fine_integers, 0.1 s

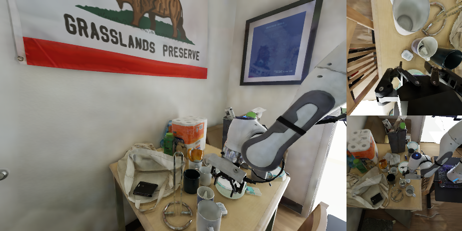R 518 88 120, 13 4 -99, 99 9 13, 76. Camera 262 582 563, 77 -60 -20, -61 -79 2
51775,8817,11983,20673,22691,1781,7564

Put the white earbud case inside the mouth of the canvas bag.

51005,8145,10029,23391,20330,2988,7544
